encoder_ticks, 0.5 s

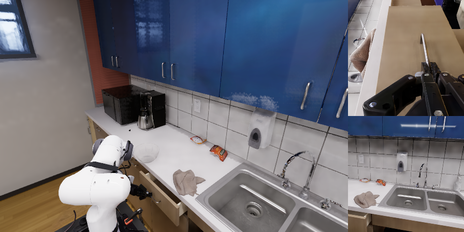R joints 51 81 12 -83 -68 73 78, 379 226 68, 47 -88 -1, 0 1 -100, 8. Camera -136 -599 1048, 62 69 -38, 75 -67 0
2630,2974,2189,1105,1276,2881,2939,8

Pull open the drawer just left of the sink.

2677,2964,2206,1066,1348,2864,2986,3
